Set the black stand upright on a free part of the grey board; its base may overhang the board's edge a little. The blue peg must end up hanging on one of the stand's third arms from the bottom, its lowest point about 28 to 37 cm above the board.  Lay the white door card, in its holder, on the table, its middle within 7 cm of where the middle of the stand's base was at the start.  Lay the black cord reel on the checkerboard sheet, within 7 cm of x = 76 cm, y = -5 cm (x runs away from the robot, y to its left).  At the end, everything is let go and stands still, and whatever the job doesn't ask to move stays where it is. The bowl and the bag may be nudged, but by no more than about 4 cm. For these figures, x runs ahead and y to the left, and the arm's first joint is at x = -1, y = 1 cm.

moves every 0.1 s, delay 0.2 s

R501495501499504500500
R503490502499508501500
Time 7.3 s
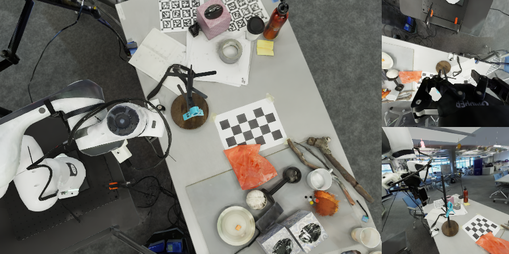C580 R459769307498598519442484580087e348692251

R505479504498516501500
R508469506497522501500
R509462506496525502500
R509460506496527503500
R510460505495528504500
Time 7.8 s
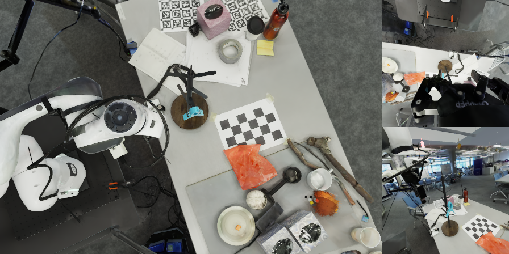C580 R461764309501598518457485589087e348692252

R511461505495528504500
R512461505495528504500
R512461505495528504500
R512461504495529505500
R512461504494529505500
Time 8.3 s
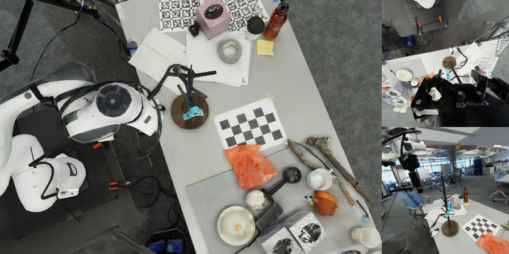C580 R464750311504599514489487599087e349691257

R512461503494529505500
R513461503494528504500
R513461503494528504500
R513461503493529504500
R513462504493529504500
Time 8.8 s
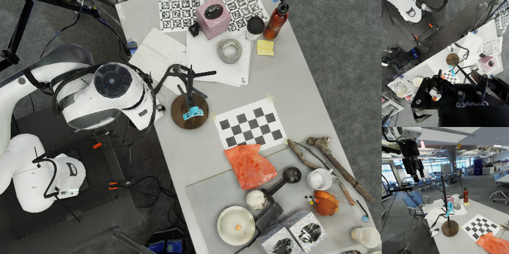C580 R467738314504599509524490597087e355690262

R514462505494529504500
R517466507495529504500
R519469508496529504500
R523475511496529503492
R525480514497529503492
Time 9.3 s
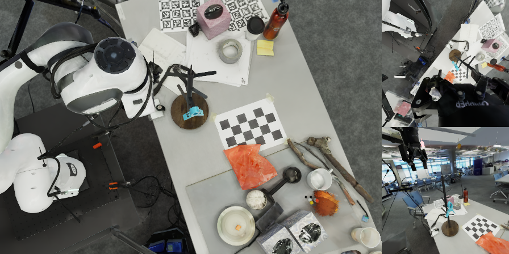C580 R471725317504600503559495580086e364689267

R528486517497528503488
R530490518498528503495
R531492519499529502489
R532493520499529502494
R532492520499529502489
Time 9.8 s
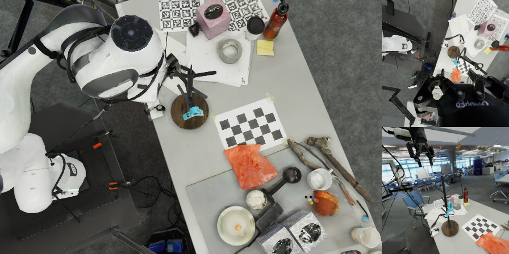C580 R480722324503600502583496555070e377689271

R531492520499529502494
R531492521499529502488
R530492520500527502493
R523493516499521501494
R519493514499518501494
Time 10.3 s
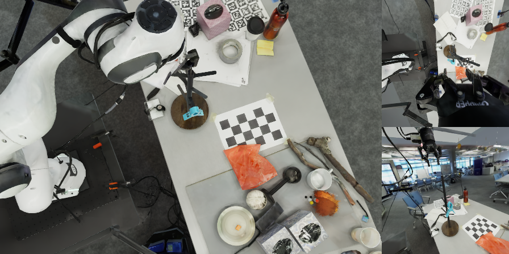C580 R491722331503600502597497524055e389691275

R516493512499516501494
R513493511499514501495
R512493510499512501500
R510494508499510501500
R509495507499510501500
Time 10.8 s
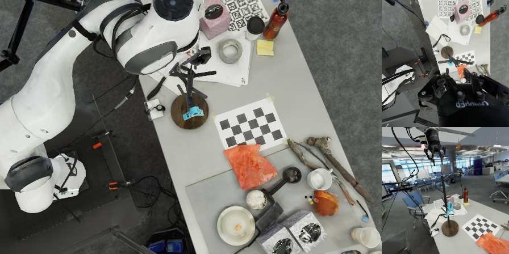C580 R496721336503600502600497507048e398694278

R508495507499509501500
R507495506499509501500
R507495506499508501500
R504495504499506501500
R502495502499504501500
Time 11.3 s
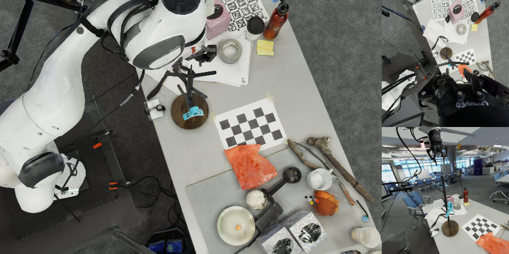C580 R499721338503600502600497498048e402697280

R501496500
R500496499
R499496499
R498496499
R499496500
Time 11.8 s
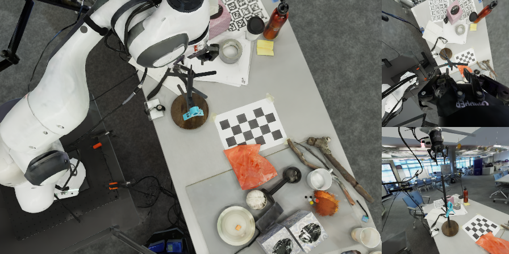C580 R499721338503600502600497495048e405698281

R500498500
hold
hold
hold
hold
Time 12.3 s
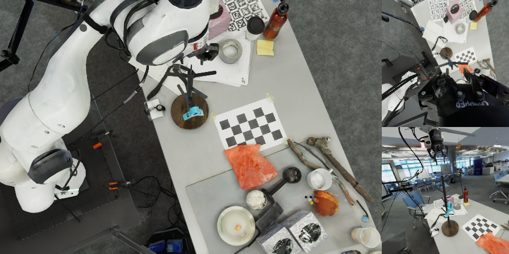C580 R499720339502600501600498494048e406699282

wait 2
R499507498499500501500
R498514497498500503500
R498524496497500504500
R498531495496499505500
R498532494496499504500
R498525495497499503500
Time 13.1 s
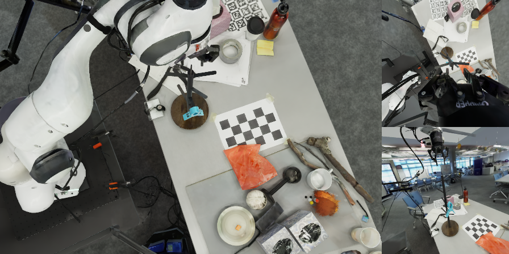C580 R499725338498600499600502494048e406699282

R499521495
R500517496
R501516497
R501515497
R500513497
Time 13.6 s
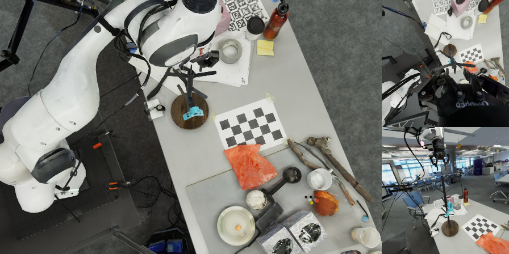C580 R499732338494600496600505494048e407699282

R499511496
R498510496
R498511495
R498509496
R498507496
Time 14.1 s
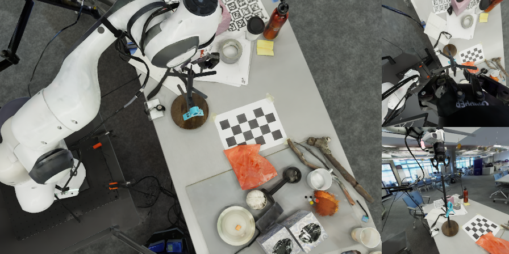C580 R499736338494600495600505494048e406699282

R499504496
R499503496
R499502496
R499502497
R498503497
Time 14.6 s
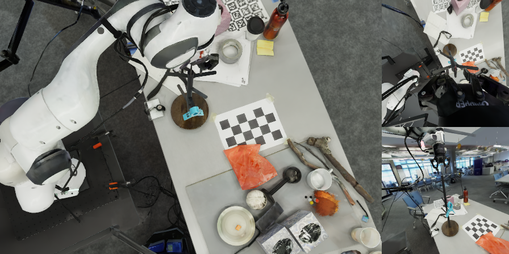C580 R499736337496600495600504494048e404698281

R497505498501499500460
R496507499501499502460
R497507501501500502460
R499505502501500502465
R500502502500500501475
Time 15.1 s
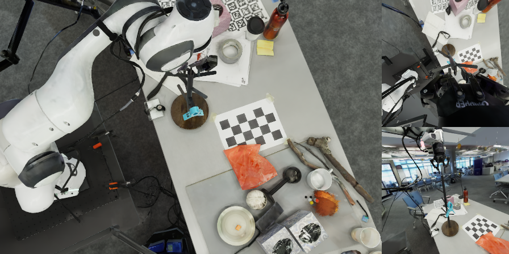C580 R498737336497600496600503495020e402696280

R501500502500500500485
R501499502500500500495
R501499502500500500495
R501499502500500500495
R501499502
R501499502
R501499502
R501499502
R501499502
R501499502
R501499502
R501499501
R501499501
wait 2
R500493500
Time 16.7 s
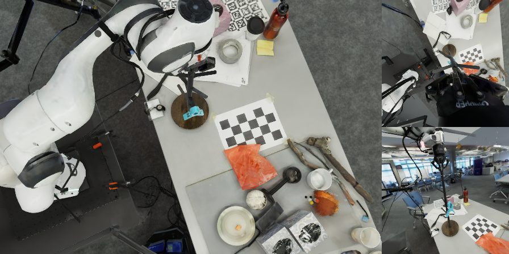C580 R498737337496600496600504495005e402697280

R500487500
R499478499500498500495
R498470497499496500495
R498471494499489500495
R498475493499482500495
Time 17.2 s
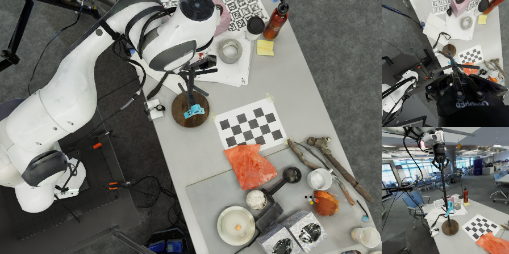C580 R499735338496600497600504496005e404697280

R499481490499477499495
R499486487498475499495
R498488483498474499495
R497488479497473499495
R497487474497473499495
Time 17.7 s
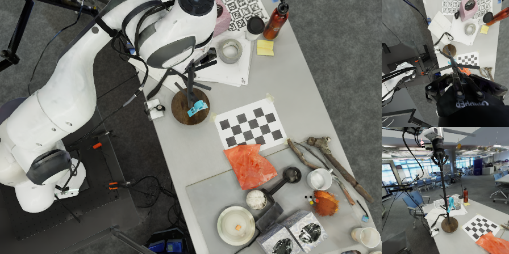C580 R499730337497600498597504526005e405698281

R496486470497473499495
R494485465497473498495
R493485462497473498495
R491486459497473498495
R489488456497473498495
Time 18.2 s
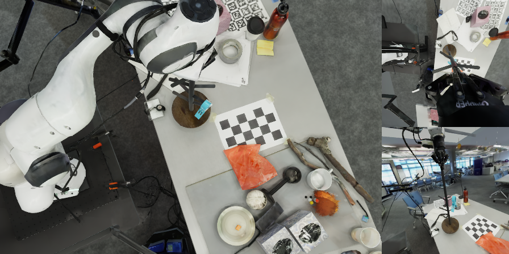C580 R501728332498600498584503554005e404697279

R489490453497473498495
R490491450497473498495
R491492448498473498495
R493492447499473498495
R494493447499473498495
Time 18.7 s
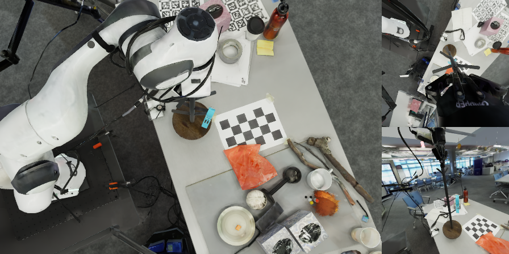C580 R501725317499600495558504581005e399694275

R496494447500473498495
R497495447500473498495
R498496447501473498495
R499496446501473497495
R499497445501474497495
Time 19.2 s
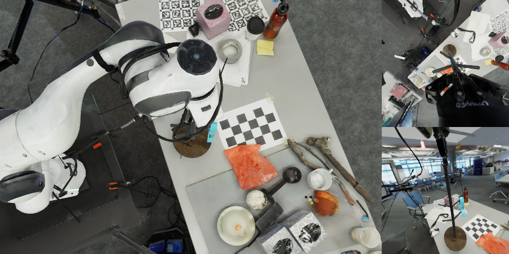C580 R502724302500600495530505595005e395693271

R497497460501481497495
R497497460500482497495
R498497459500480497495
R498496466501483497495
R500496459501482497495
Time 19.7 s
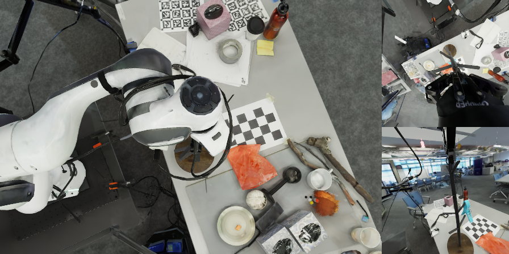C580 R505724286501600496500504600005e393692268

R501496456501480497495
R500496462501484497495
R502496458501482497495
R503495456501479497495
R502495466501483497495
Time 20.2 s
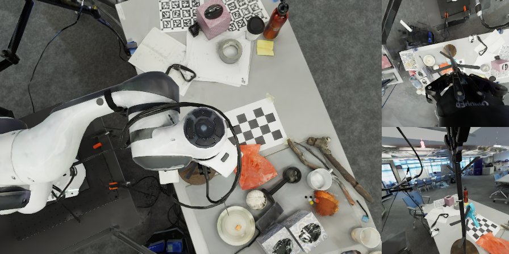C580 R507724272502600497478503597005e392691266

R504495464500482497495
R506495462500479497495
R508495460501476497495
R509495459501476497495
R509494468501482497495
